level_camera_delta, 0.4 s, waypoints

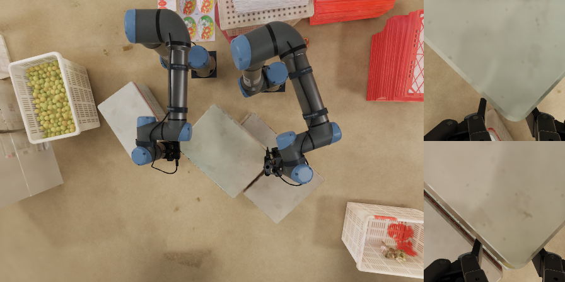R 172 1137 -229, -23 97 -1, -4 0 100, 53. L -305 1137 -168, 23 97 2, 3 1 -100, 42. Camera 1617, -11 99 -13, 99 11 0

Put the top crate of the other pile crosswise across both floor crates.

R653498466500500501491 L662498464499500499462
